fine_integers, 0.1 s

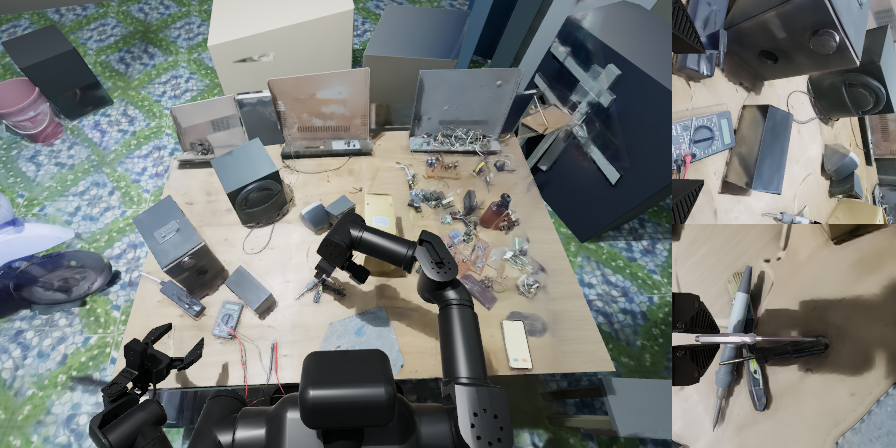R 472 51 80, 16 21 -96, -83 56 -1, 10. L 272 444 156, 75 -33 -58, -41 -91 -1, 108. Camera 43 11 1182, 49 -2 -87, -4 -100 0
47167,5134,7992,-13623,25501,1677,986,27198,44428,15616,25800,-5609,13424,10780

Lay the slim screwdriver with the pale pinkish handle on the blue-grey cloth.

43083,4957,7919,-17556,23827,1457,0,27198,44428,15616,25800,-5609,13424,10780
